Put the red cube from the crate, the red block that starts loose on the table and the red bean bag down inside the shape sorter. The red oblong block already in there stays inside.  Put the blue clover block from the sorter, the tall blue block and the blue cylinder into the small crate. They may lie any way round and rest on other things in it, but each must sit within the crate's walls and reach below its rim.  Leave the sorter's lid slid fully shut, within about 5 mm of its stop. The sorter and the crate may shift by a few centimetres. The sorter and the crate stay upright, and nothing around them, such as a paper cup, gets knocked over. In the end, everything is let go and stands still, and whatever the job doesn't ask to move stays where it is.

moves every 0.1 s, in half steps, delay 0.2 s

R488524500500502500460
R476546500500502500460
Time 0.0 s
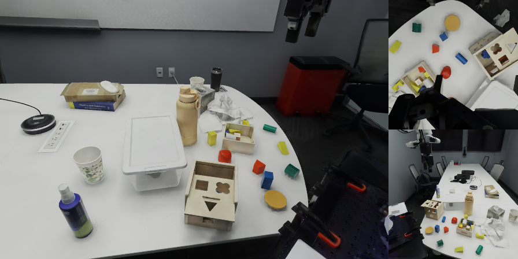C536 R557527369504600497429500430088e638442288

R452588498502506502460
R430620496502508502460
R418644492502510502460
R415654489500510502460
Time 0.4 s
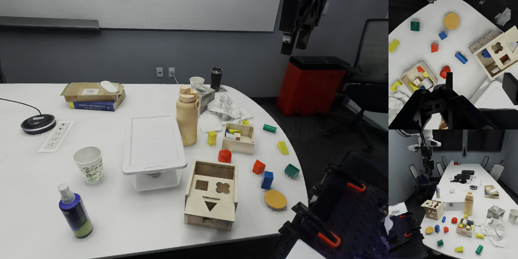C536 R552536369503600498428501431056e634440291

R415656489500512502460
R415656489499512504463
R415654489499512504473
R415654487499512504482
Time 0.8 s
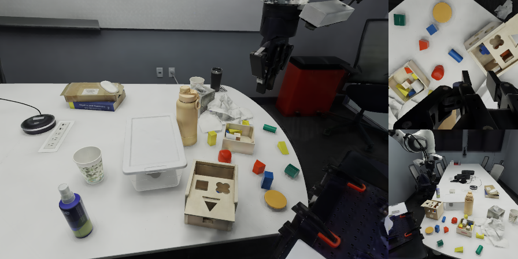C536 R541559368503600499425501433018e622438302

R417654485500512502491
R417656487502512502500
R420654492502512502500
R423656497502512502500
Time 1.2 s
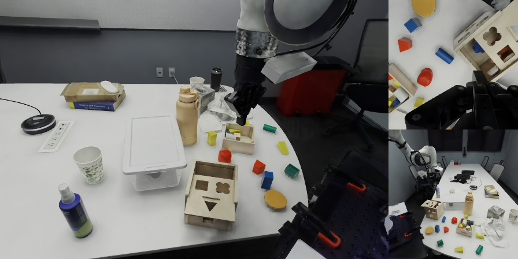C536 R532579365501600499422500437000e607440314

R439630501502508500500
R454606506
R467578512
R475558516
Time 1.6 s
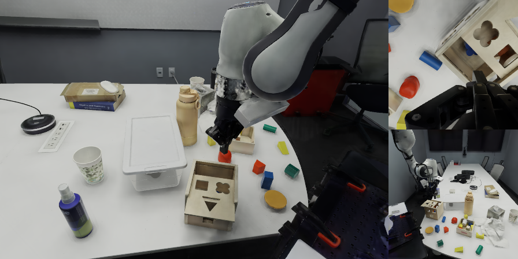C536 R523602362501600499420500440000e589448328

R481540515
R485530514
R488522510
R490516510
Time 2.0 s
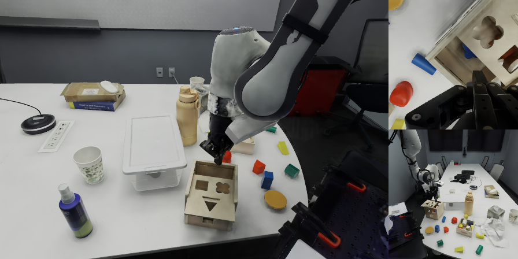C536 R521610363501600498419500441000e582453333

R490508510
R490504510
R490500508
R492500509
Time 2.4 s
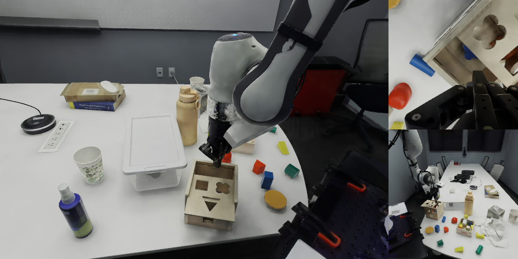C536 R521612363501600498419500441000e581454334

R492500509
R493500507
R495500505
hold
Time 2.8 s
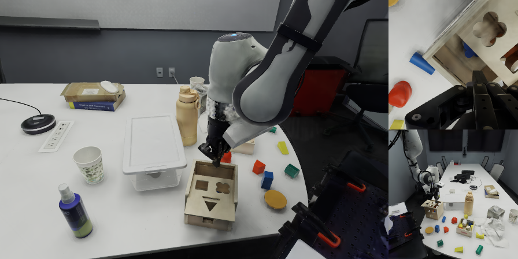C536 R520612364501600500419500441000e580454334

hold
hold
hold
hold
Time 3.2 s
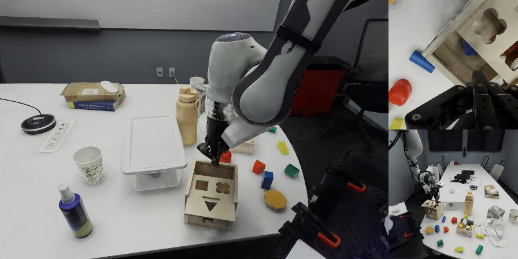C536 R520612364501600500419501441000e579455335

R500524502
R497548506
R495564507
R495572507
R491560494
R491546484
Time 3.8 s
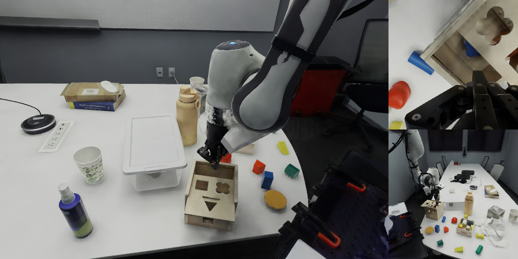C536 R520618365501600500419501441000e576458336

R486526463
R485510445
R484498428
R487494414
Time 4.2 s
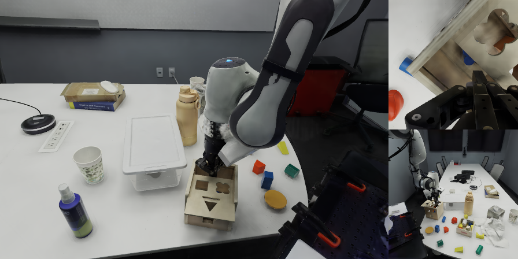C536 R518625361501600500419501441000e571463337

R494492420
R500492429
R505490446
R509488459
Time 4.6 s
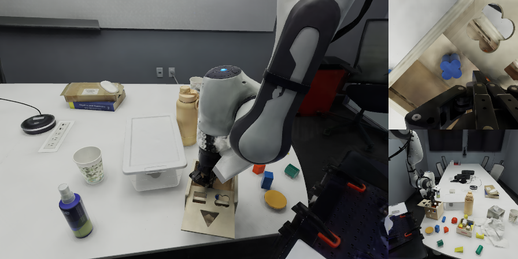C536 R515625349501600500420501441000e567463332

R511486473
R513486484
R518466501
R524448514
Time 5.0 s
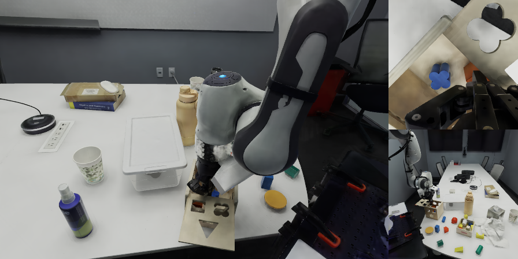C536 R514626345501600501420501441000e567462329

R528404513
R537368511
R560372541490490498540
R580392573482478501540
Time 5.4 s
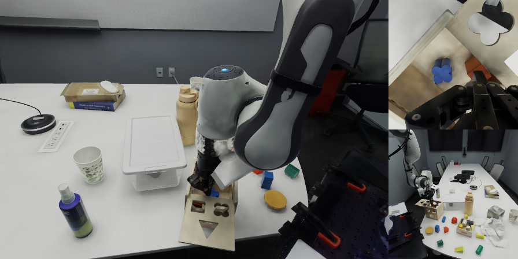C536 R514619348500600502419501442000e572459329

R602442613476470500540
R612486638471464501531
R607516643469462501523
R591530638467462504514
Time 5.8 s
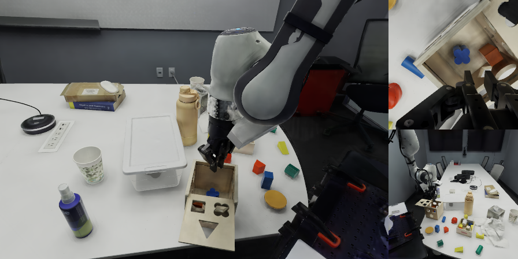C536 R525608364500600494426496433031e585452335

R572538635466460506500
R561542635464460506500
R555544638464460508500
R554546644464462508500
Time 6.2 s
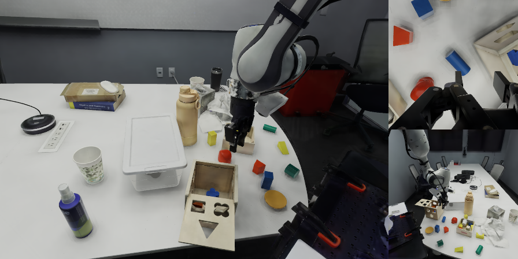C536 R542612387503598482439487421045e592457349

R557546650464460508500
R562548655466460508500
R561554651464458508500
R560560645462456509500
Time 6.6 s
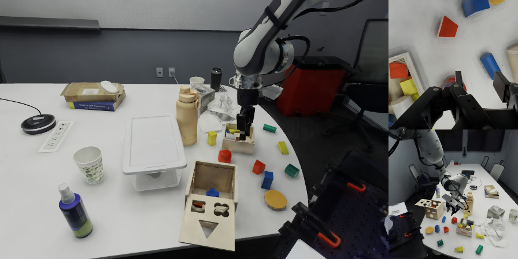C536 R554618409507594468454474415045e596469364

R539570611470468509500
R518580580480480509500
R502574547488488508500
R493558527491492506500
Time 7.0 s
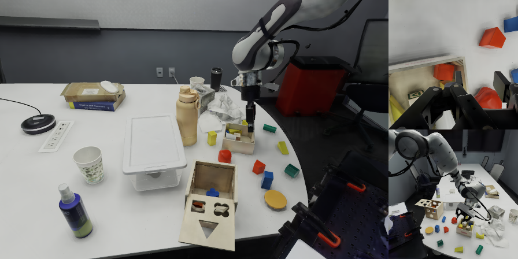C536 R564627428512590457468463413045e598486376

R491536517493494507500
R492518511493494505500
R493506507495494505500
R493500503495496505500
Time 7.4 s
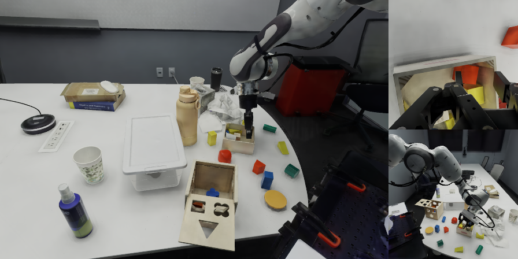C536 R564636431512589456470461413045e597497380

R492494501495496505500
R492492499495496505500
R492490499495496505500
R492490499493496505500
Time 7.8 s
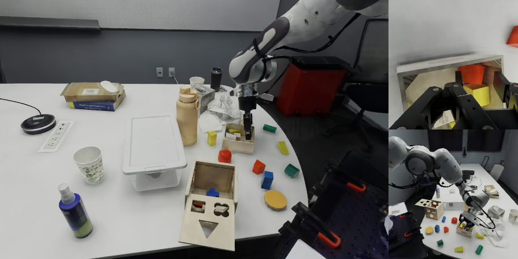C536 R564638432512589456470461413045e597499381

R492490497493496505500
R492490497493496505500
R492490497495496505500
R492492497497498506500
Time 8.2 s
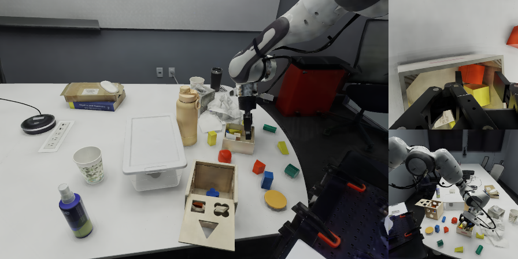C536 R565638432512589455471460413045e597500381

R492496497
R493498495
R495498495
R498498498
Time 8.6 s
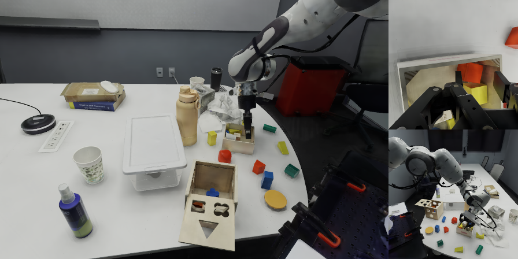C536 R564637432512588455473459413045e597500381

hold
hold
hold
hold
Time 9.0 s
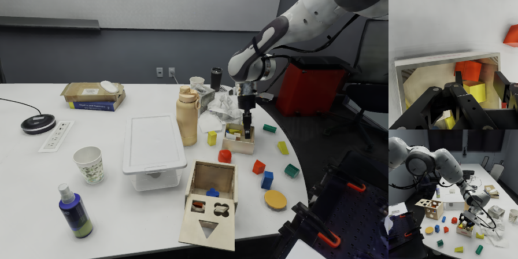C536 R563637431511588454473459413045e597500381

hold
hold
hold
hold
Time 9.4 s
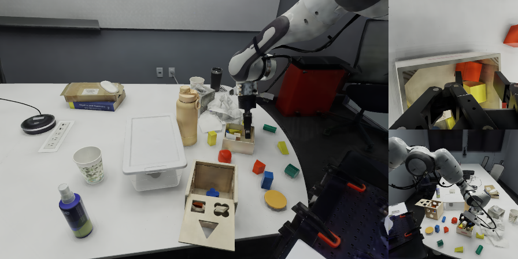C536 R564637432510588454473458413045e597500381

R497518493501502496500
R496536489
R496548487501502494500
R495556491503504494500
R496554501505504495500
R494550509505504495500
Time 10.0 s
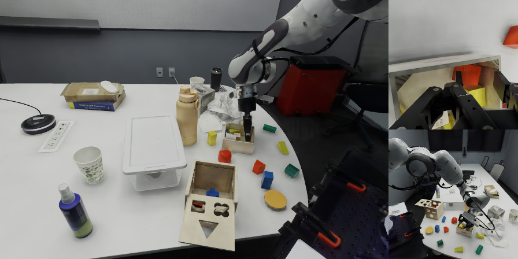C536 R564641429511587453473457414045e597502382

R494536511507502495500
R496526509507502495500
R496518511508506491500
R498514512508512489500
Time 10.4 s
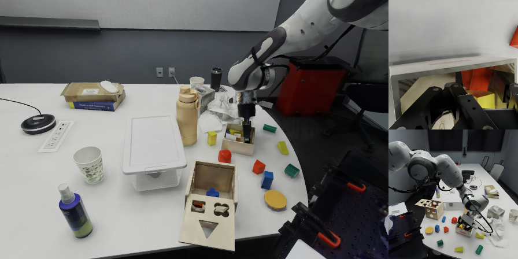C536 R564646428510587452472456414045e597505382

R500514512509516485500
R500514514509520485500
R500514514509520483500
R501514514509522483500
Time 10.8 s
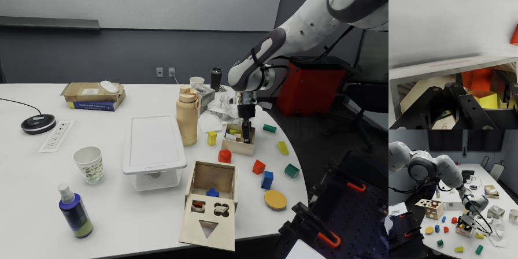C536 R564646428510587452467458416045e597505382

R500514514508516487500
R500514514508510489500
R498514514508506491500
R498514514507504493500
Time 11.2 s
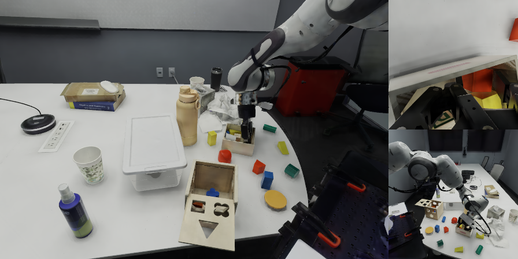C536 R564646427510587452458460419045e596505382

R498512514507504493500
R498512514507504493500
R498512512505502495500
R499508508
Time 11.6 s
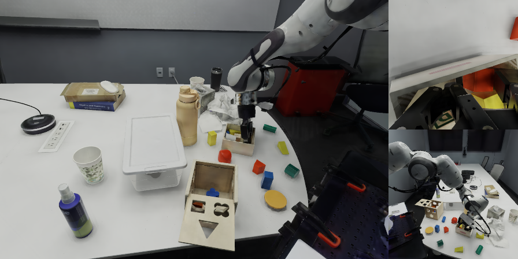C536 R564646428511588453456462419045e595506382

R499506506
R501504504
R504502503
R504502501
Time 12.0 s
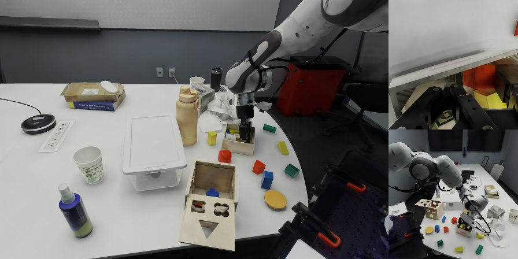C536 R563647429513588454455464418045e594507381

hold
hold
hold
hold
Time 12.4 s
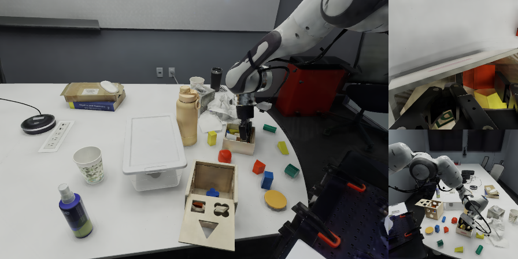C536 R564648429513588454455464418045e594507381

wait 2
R500498500500500502460
R500498500500500502460
R500498500500500502460
R500498498500500500465
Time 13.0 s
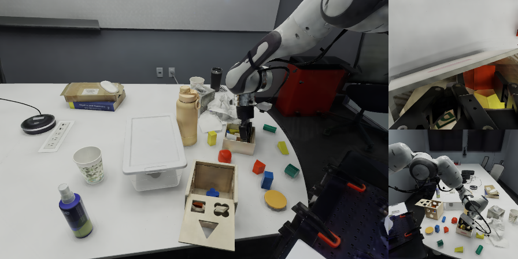C536 R564648429513588454455464418038e594507381

R498498498500498500465
R498498498500498500465
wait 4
R499492506
R498484512
R497474518
R499466518
